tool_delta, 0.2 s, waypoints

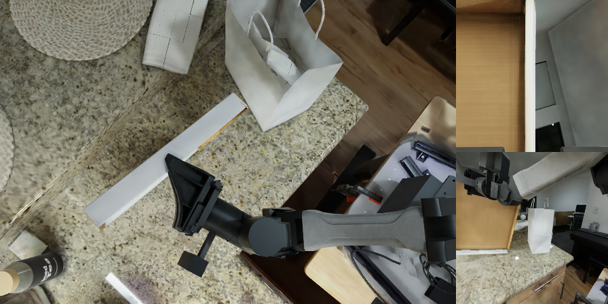R -91 627 70, -85 -23 48, 28 -96 5, 7. Camera 1066, 0 99 13, 100 0 0

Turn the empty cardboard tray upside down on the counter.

R517471496495516483493
